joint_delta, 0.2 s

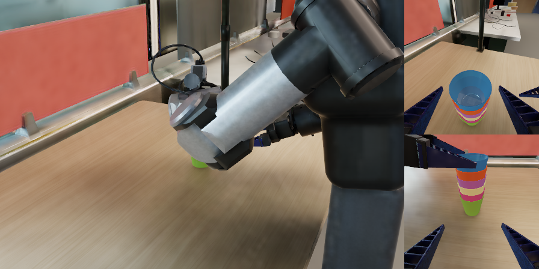R joints 38 -26 7 -124 -27 5 -98, 309 -271 108, 94 13 -33, 14 -99 0, 103. L joints -55 15 -57 -76 55 17 101, 433 -242 188, 36 -89 -30, -93 -37 0, 103. Camera -108 927 618, 39 -84 -37, -91 -42 0

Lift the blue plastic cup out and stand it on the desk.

L485489489528517486509500
